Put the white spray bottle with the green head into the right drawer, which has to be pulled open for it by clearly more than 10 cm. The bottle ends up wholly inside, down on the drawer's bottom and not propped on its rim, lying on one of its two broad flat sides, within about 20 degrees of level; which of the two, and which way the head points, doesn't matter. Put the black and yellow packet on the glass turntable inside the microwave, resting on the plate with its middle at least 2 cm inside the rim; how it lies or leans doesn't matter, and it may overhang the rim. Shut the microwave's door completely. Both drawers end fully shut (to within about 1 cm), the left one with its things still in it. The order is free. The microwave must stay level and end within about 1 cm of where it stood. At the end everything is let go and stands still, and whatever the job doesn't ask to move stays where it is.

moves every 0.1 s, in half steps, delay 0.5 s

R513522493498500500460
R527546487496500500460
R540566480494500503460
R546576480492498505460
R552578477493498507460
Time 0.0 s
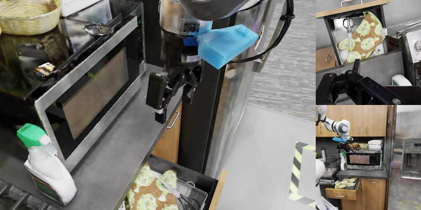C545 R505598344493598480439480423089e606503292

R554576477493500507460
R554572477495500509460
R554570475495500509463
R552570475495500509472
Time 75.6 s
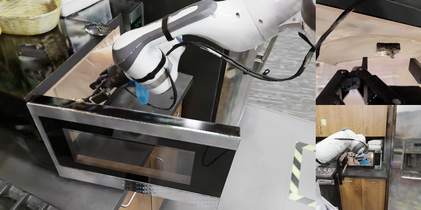C545 R442646412421562504494498400068e579554364

R581366418499514464500
R574358415498518456500
R573352421499522452500
R565390444503518464500
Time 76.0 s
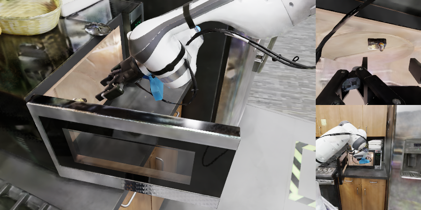C545 R452637408422562503494497400068e588543361

R565392448503518466500
R567402447499518464500
R562420454497518464500
R552424457495516470500
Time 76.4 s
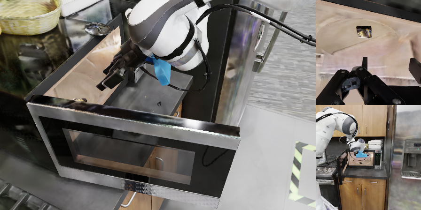C545 R457619398431572505489496401068e588523343

R537454468496510480500
R528482479497504488500
R521506488497502492500
R515516493497500494500
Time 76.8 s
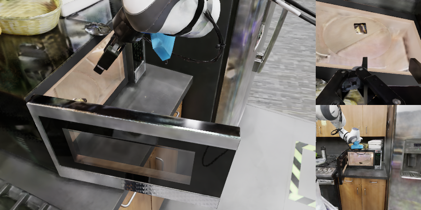C545 R462599391444582510480499402068e587510319

R513518493
R511518489
R509516491
R507512493
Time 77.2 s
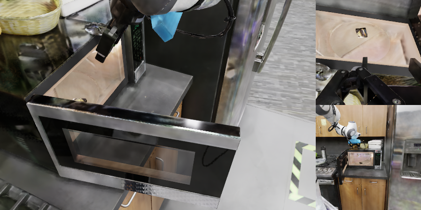C545 R466589387452587513474500403068e589506310

R504506496
hold
hold
hold
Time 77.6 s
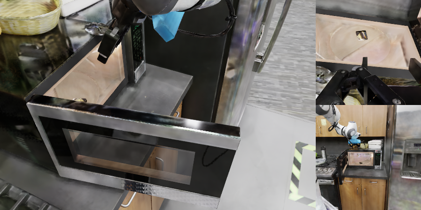C545 R467590387453588512474500404068e589506310

hold
hold
hold
hold
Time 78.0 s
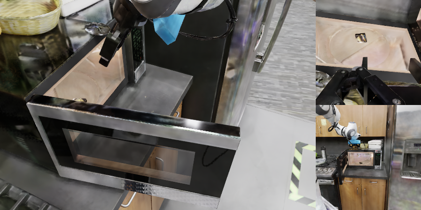C545 R467592386454588512474499404068e589506310

hold
hold
hold
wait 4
R503500472500502500460
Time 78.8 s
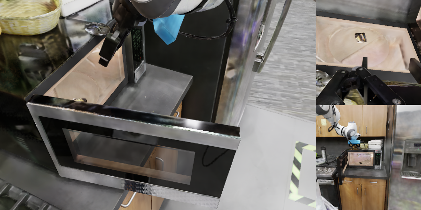C545 R467592386454588512474500403068e589506310

R505500445500504498460
R509498421500506498460
R511494407498510498460
R513492400498512500460
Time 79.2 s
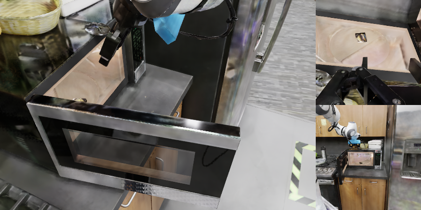C545 R467591386454588512474500403068e589506309

R515492400498514500465
R517492400498514500474
R515492400498514500484
R515490400498514500494
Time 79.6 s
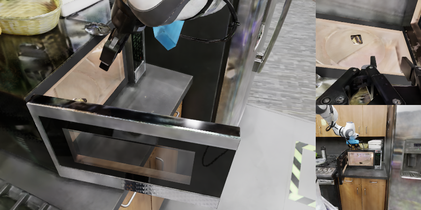C545 R468592380456589512475501403040e590505305

R515490400498514500500
R515490400496514500500
R514490398496512500500
R513490398496512502500
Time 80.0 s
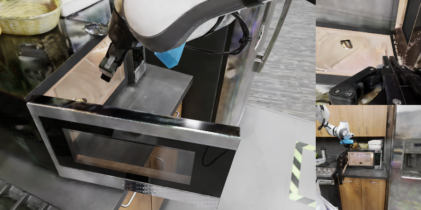C545 R469592365458590513472501404003e592504294

R513490398496512502500
R512514414496512502500e532508453
R512536431496510502500e522504474
R509560463496508502500
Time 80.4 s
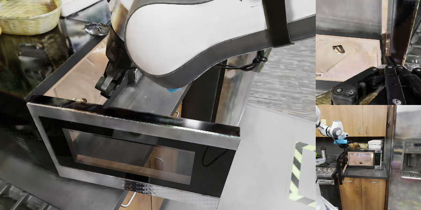C545 R471592351460590515468502405000e595505282

R503572492496506504500
R502556522497506506500
R502536542497504508500
R499514556497502508500
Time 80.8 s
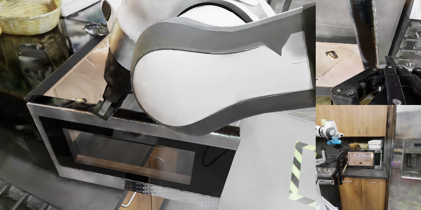C545 R473593338462591517464502407000e598506273

R500500566497500508500
R499494572497500508500
R497494579499500508500
R488494586499500508500
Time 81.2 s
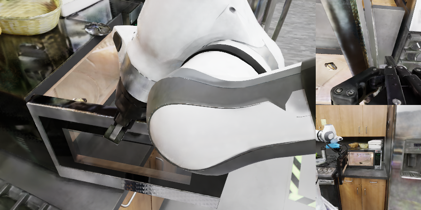C545 R477603336464592517462503408000e599506273

R480494590497500508500
R471494597497500508500
R466494604497498506500
R458494606497498506500
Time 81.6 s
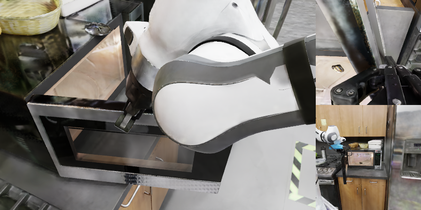C545 R480605345464592517461502408000e598505277

R454494607497498508500
R446494606497498508500
R440496604497498508500
R429496601497498508500
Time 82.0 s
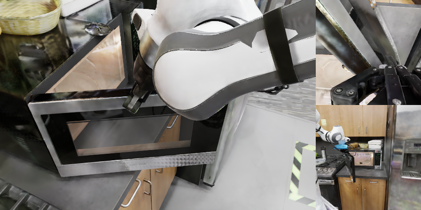C545 R482605357464591518460502408000e596504283

R423498598495502509500
R415498594495502509500
R410500591495502509500
R408500587493502509500
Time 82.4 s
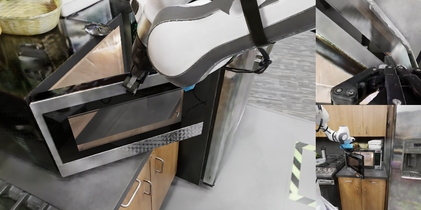C545 R480605371464591518461503408000e592504294

R406504585493504507500
R411506575492504505500
R412508565492502503500
R422510548492502503500
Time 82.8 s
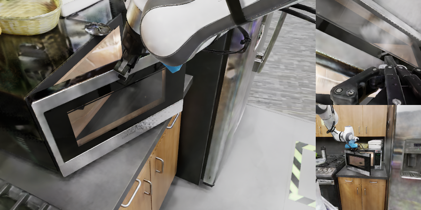C545 R474604384463591519462504407000e589506309

R433512534492502503500
R440512528494504501500
R446512521494504501500
R455512516
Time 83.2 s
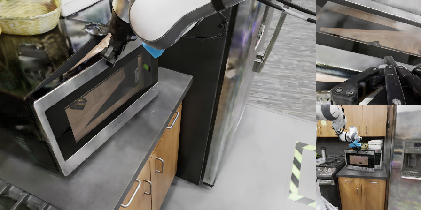C545 R466603394461590519462503408000e586510321

R465514509
R474514506
R478514504
R482514504
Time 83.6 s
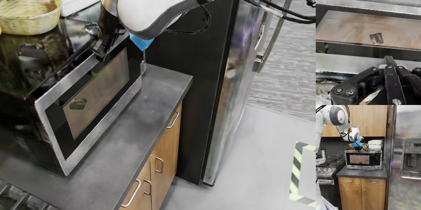C545 R458603401460590518462502407000e582515330

R482514504
R501504494
R521492486
R540472478500500502540
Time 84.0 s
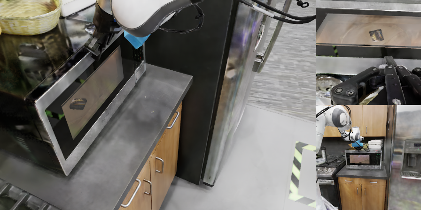C545 R455603402460590517462501407000e580517332

R559456470500500502540
R575424465500500500540
R585400462502498500540
R587392460502498498540
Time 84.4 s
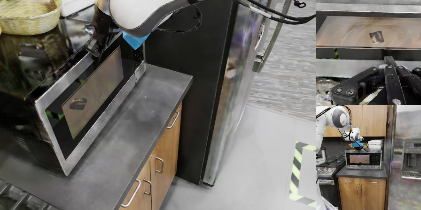C545 R455604402461591516461500408000e580517332

R583396460502498496540
R567434466502498496540
R550472473502498496540
R536502480502498496532
